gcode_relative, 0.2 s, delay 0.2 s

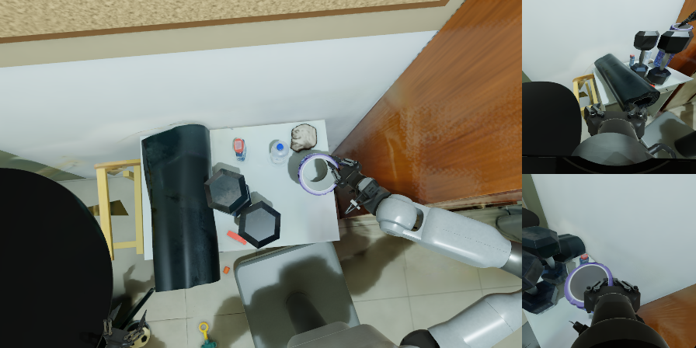R 563 -201 340, 72 22 -66, 48 -85 24, 15. L 298 562 187, 69 -43 -59, -53 -85 0, 89. Camera 404 78 1421, 16 -5 -99, -30 -95 0

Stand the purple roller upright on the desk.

T1 G91 G1 X3.3 Y-18.1 Z-7.1 A4.0 B1.2 C-9.0 S0.0
